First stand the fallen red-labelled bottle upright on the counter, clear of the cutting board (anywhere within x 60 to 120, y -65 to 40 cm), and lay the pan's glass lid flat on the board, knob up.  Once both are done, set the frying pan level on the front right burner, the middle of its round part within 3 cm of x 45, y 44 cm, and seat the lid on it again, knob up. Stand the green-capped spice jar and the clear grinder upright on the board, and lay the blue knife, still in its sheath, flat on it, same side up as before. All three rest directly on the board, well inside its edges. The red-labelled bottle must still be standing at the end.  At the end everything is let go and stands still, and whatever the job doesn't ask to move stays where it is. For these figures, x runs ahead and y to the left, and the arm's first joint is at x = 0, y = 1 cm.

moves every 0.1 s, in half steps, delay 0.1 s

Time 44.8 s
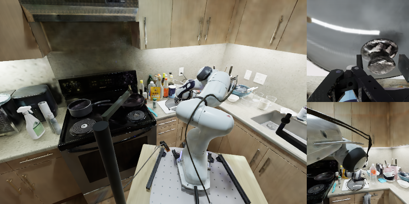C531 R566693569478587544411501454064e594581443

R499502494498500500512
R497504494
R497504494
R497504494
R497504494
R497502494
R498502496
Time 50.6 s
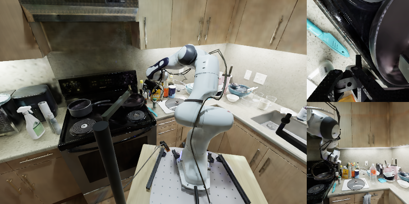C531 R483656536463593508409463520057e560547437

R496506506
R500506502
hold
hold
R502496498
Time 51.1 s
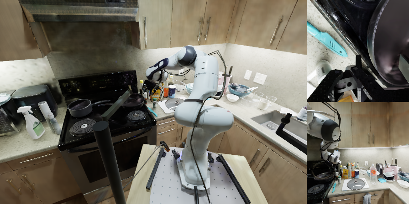C531 R483657537462592508410462521057e559549438

R502496498
R502496498
R502496498
R502498498
R502498496
R502498496
R492520499
R484544501
R474572502
R465592507
R465588513
R466582519
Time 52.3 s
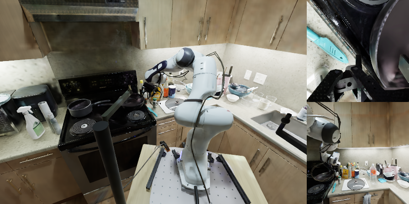C531 R479666535463593506409463519057e557552441

R472570522
R480548522
R482542523
R484538521
R484536521
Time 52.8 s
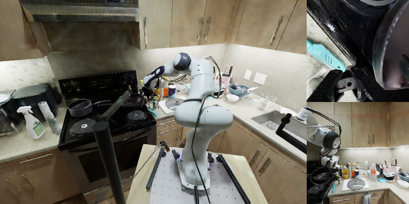C531 R476674536463593506409463519057e555559444

R487532517
R487530517
R489530515
R489530515
R489532515
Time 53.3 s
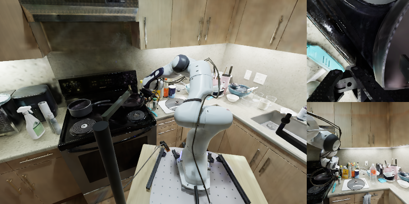C531 R474678537463593506409462519057e553562446

R489532515
R489528515
R491522515
R493516513
R495514514
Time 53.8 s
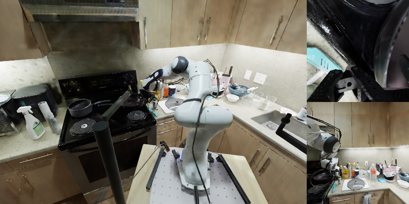C531 R473680537463593506409462519057e552564447

R497512512
R497514512
R497514508
R498510506500502500460
R498506504500500500460
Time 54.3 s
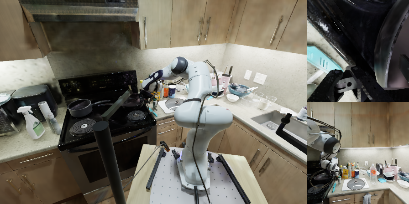C531 R473682538463593507410462520055e552565447

R500500504500500500460
R500496502500500498460
R502496500500500498466
R500498496500498498476
R502498496498498500486
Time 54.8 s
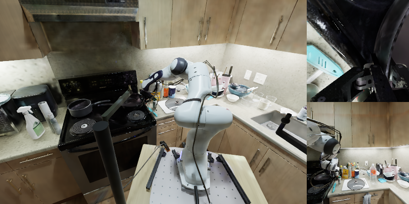C531 R473682539463593508409463520012e552566448

R502496496498500500489
R502496496498500500489
R502496496498500500489
R502496496
R502496496
R502496496
R502496496
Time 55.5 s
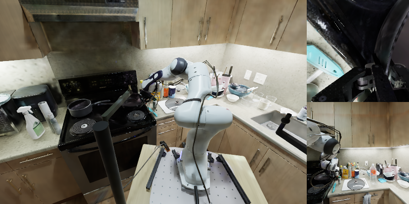C531 R473682539464593508409463519012e551566448

R502496496
R500496496
R500496496
R500496496
R500496498
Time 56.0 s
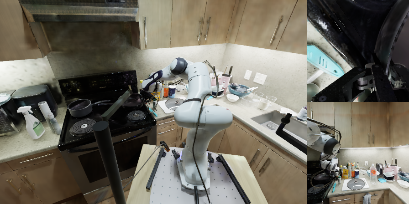C531 R473682539464593507409463519012e551566448

hold
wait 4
R500480496
R503462492
R507442483
R510426473502496502490
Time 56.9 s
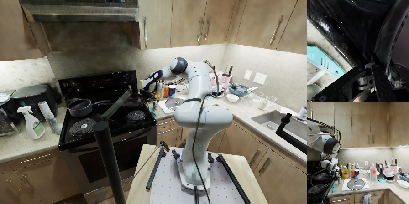C531 R474681538465593506409464520012e552563446

R511412463504494502490
R512406455504492504490
R517414441506490504490
R522424430506488504490
R529442418506486502490
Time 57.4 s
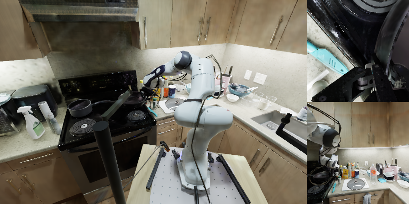C531 R478670530464593503409464519012e557553441

R533458412508486503490
R526466432510488505490
R524470434512490505490
R524472434511490507490
R514470449511490507490
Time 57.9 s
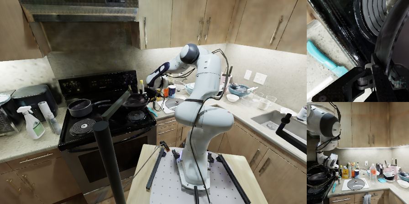C531 R485669516465594499407465515012e563544434

R517468445514490505490
R519468443514488505490e516450447
R512466455514490505490
R516474451514490505490
R518482449516488503490
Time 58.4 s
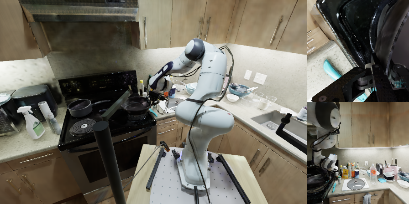C531 R492669501464593496407465511012e567538428

R509480469516490505490
R501498482516492505490
R492510497516494505490
R483504513516496505490
R478510522514496505490
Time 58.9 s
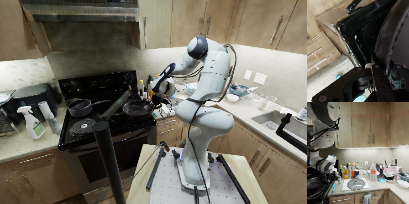C531 R497673491465594496407465508012e569535424

R475514532514494505490
R471518536513494507490
R467514537513494507490
R465514537513494507490
R467510539513494507490
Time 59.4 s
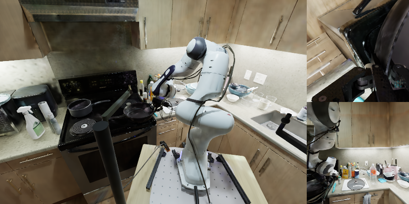C531 R498678490465594496406466509012e568536426

R466508541513494507490
R466506541513494507490
R466508543513494507490
R466510541513494507490
R467508539511494507490
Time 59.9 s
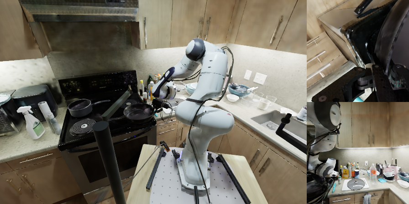C531 R498681490465594497406466508011e568538428

R467504537511494507490
R469500538511494507490
R469496536511494507490
R469496536509494507490
R469496536509494507490
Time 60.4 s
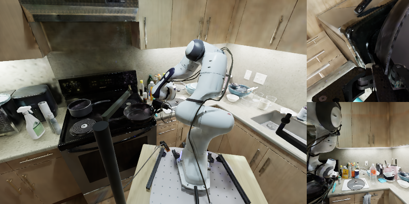C531 R498682491465594498407465507011e568539429

R471494534510496505490
R476494528508496505490
R485494517506498502490
R495496508
hold
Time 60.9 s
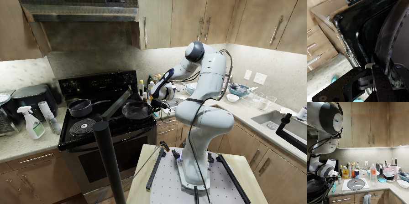C531 R494682495462593501408462504011e568542432

R504498496
R504498494
R504498494
R504498494
R504498494
R504498494
R504498494
R504498494
R504498496
R504496496
R504496498
R504496498
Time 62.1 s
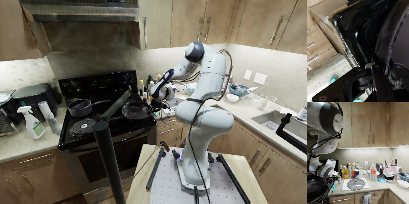C531 R494682495462593501407462503011e568542432

R504496500
hold
hold
hold
hold
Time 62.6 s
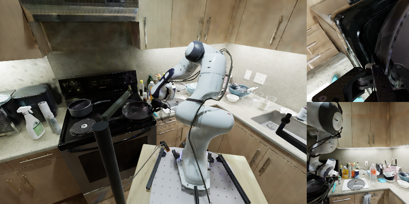C531 R494681495463593501407463503011e568541431

hold
R498500500498500502540
R498500500498500502540
R496500500498500502540
R500508496496500500535
R503512492496500500526
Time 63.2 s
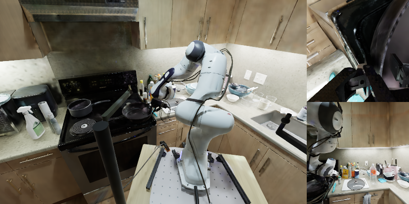C531 R494680496462592502408462503040e569541431

R503514492496500500516
R503514492496500500507
R503514492
R502512494
R500508496
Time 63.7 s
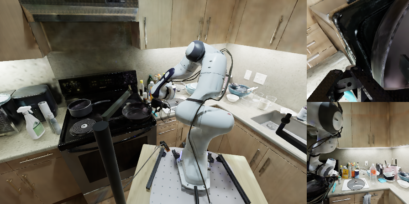C531 R494681495462593501408462504057e569541431

R498504498
hold
hold
hold
R510476503
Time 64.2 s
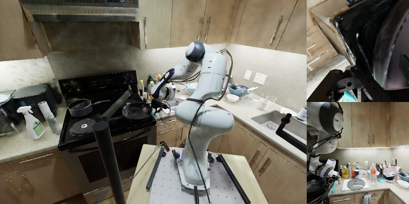C531 R494681494462592500408462504057e569541431

R520452504
R547422516504498496532
R574398528506494495532
R591416542511490491530
R596444550513488487520
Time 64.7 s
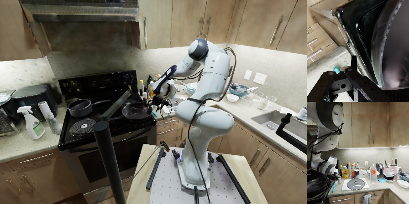C531 R501672499462593502407462503078e572538427

R590470554515486487511
R559486541511488491500
R560494547511486491500
R566496554513486489500
R575498566515484489500
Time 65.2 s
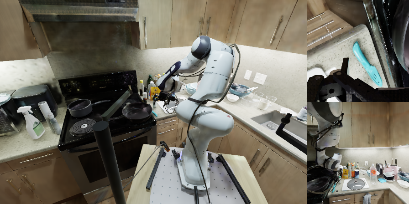C531 R513668507468594507405468496089e574535423

R560498555511486491500
R560500557511486491500
R559504561513486491500
R566506570515484491500
R554508557511486493500
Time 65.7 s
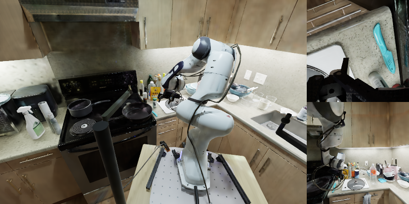C531 R526668517473596512404474489089e576536423

R553508561511486493500
R557508565511486493500
R564508572513484491500
R553508559511486493500
R555510561511486493500
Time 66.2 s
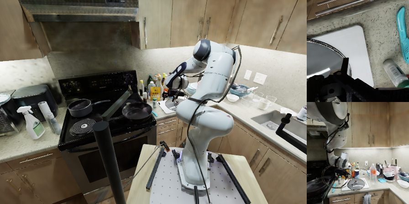C531 R537668527477596517404480482089e578539426

R559510565513486491500
R566510572513484491500
R555510561511486493500
R557510563511486493500e514532525
R561512565513486491500e514534525
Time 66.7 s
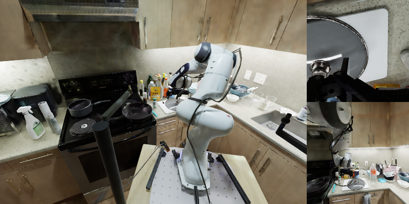C531 R547668537480595522404485476089e581543429

R568512572513484489500
R553510561511488491500
R555512565513486491500
R557512563513486491500
R557512563513486491500
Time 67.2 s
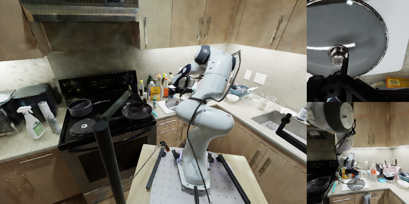C531 R557668547484595527405492470089e583547431

R553514559511488493500
R546514552508490495500
R538514545508490495500
R533512537506490495500
R530512531506492495500
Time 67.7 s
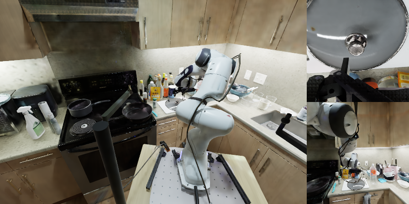C531 R565669554485594531406497466089e585551434

R526512524504492496500
R524510522504492496500
R524510522504492496500
R526510522504494496500
R526510520504494494500
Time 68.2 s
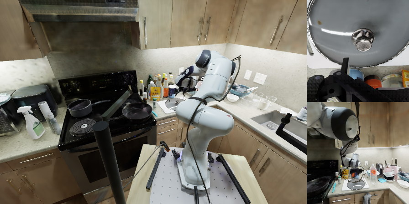C531 R567669557486593533407498464089e586553435

R523512516502494496500
R517512511502494496500
R513512509
R511510507
R511510507
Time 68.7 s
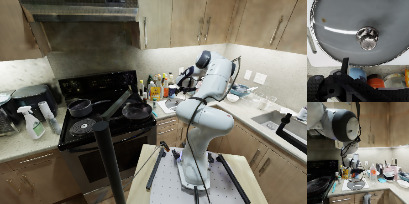C531 R568669559486593534407499463089e587554436

R511508507
R512508505
R510506503
R506504500
hold
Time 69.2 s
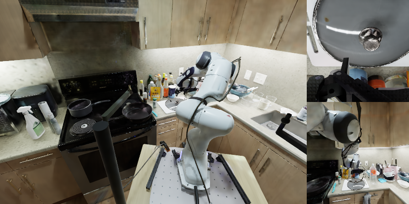C531 R570670559487593534408501461089e587556436

hold
R496496500
R496496500
R496496500
R496496498
R496498498
hold
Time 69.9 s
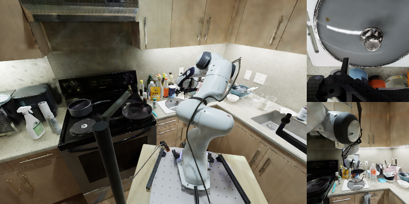C531 R570670560487593534408501461089e587556436

hold
hold
hold
R498520506500502500488
R493540513500502500488
R488566525500502500490
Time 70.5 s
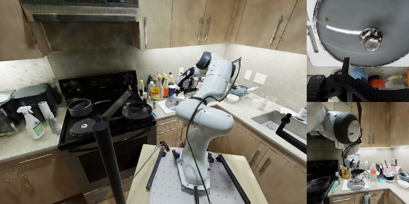C531 R570671559486593534408501461077e587558437

R487584537
R489580541
R490574543
R494562544
R499544538506504499500
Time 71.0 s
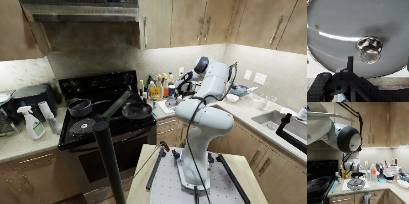C531 R567684562485594531408499460077e587565441

R499538536506504499500
R499534534506504499500
R500532530506504497500
R500526526504502496500
R500526524504502496500
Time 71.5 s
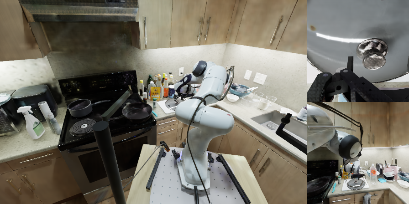C531 R566689565485594532408498461077e586571444

R500524524504502496500
R500526524504502496500
R500528522504502496500
R500526520504502496500
R501522518
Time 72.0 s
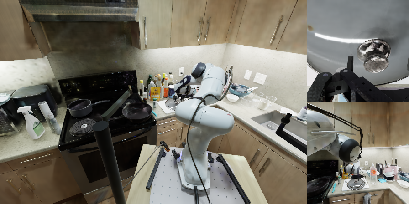C531 R566691566485594532408498461077e585574445

R503516516504502496500
R503512516504502496500
R503510514504502496500
R503508514504502496460
R501508512504502496460
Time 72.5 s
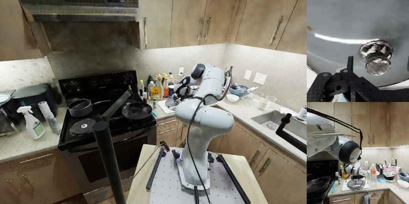C531 R566693567486594532408499461075e585576446

R499506510504502498460
R500504506502502500460
R500502502500502500460
R502500498500502502460
R500500498500502500460
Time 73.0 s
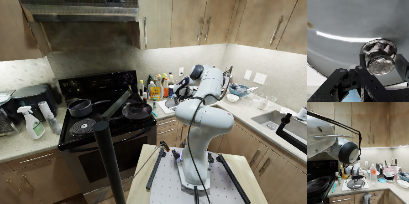C531 R566693569487593534408501461047e584577447

R500500498500502500460
hold
hold
hold
hold
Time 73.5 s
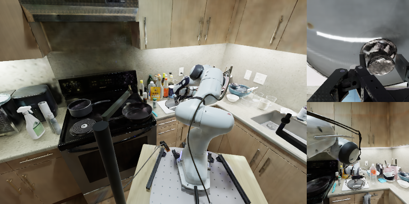C531 R566693569487593534407501462047e584575446

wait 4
R500474498
R500448498
R491412491500494500490
R481374484500490500490
R453350462498474500490
R457370458496474500490
R441374437496462498490
R428384422496452498490
